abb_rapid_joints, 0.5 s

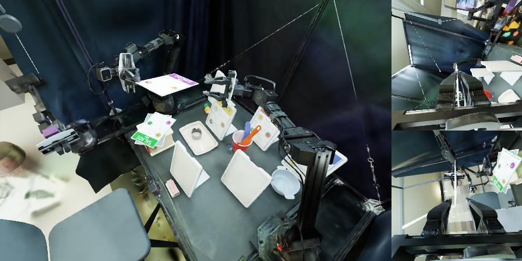R joints -29 29 -21 98 77 2, 63 114 359, -75 66 9, -21 -11 -97, 35. L joints -81 -35 43 99 80 -26, -174 222 417, -4 -99 13, -27 -11 -96, 1. Camera -306 -332 772, 37 53 -77, 82 -58 0
T_ROB_R: MoveAbsJ [-28.7,28.7,-20.7,98.1,77.1,2.3], vmax, fine, tool0;
T_ROB_R: g_MoveTo 35.1;
T_ROB_L: MoveAbsJ [-81.1,-34.7,42.7,98.8,79.6,-26.1], vmax, fine, tool0;
T_ROB_L: g_MoveTo 1.4;

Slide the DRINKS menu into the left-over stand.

T_ROB_R: MoveAbsJ [-27.9,29.9,-21.8,100.9,79.1,3.7], vmax, fine, tool0;
T_ROB_R: g_MoveTo 36.2;
T_ROB_L: g_MoveTo 0.0;
